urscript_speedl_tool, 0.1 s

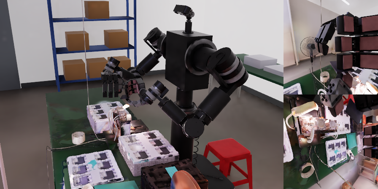R -170 641 1771, 83 31 -47, -53 17 -83, 94, tips -33 88 164, 18 186 207, 14 211 183, 14 232 155. L -113 643 1725, -32 85 41, 52 52 -67, 0, tips -15 -100 156, -25 -91 114, -29 -107 89, -27 -125 64. Camera 985, 0 34 94, 100 0 0

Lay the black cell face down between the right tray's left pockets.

speedl(in_tool([0.023, -0.008, 0.135, -0.05, -0.05, -0.06]), a=5) # right
rq_move(50) # right
set_thumb([0.000, 0.000, 0.000]) # right
set_index([0.000, 0.000, 0.000]) # right
set_middle([0.000, 0.000, 0.000]) # right
set_ring([0.000, 0.000, 0.000]) # right
speedl(in_tool([0.000, 0.000, 0.000, 0.00, 0.00, 0.00]), a=5) # left
rq_move(255) # left
set_thumb([0.000, 0.000, 0.000]) # left
set_index([0.000, 0.000, 0.000]) # left
set_middle([0.000, 0.000, 0.000]) # left
set_ring([0.000, 0.000, 0.000]) # left
